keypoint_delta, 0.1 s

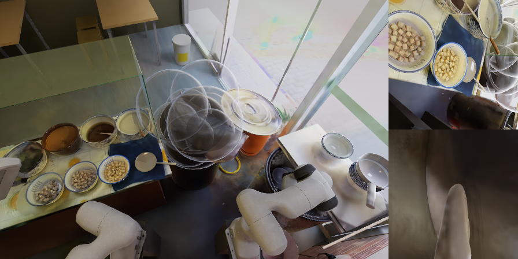R 593 1505 445, -51 82 27, 74 58 -34, 12. L -685 806 300, 58 74 34, 57 -67 49, 11. Camera 1219, 1 83 56, 100 -1 0

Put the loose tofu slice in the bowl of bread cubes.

R497490497501497509507502504 L500500500502497502497503498
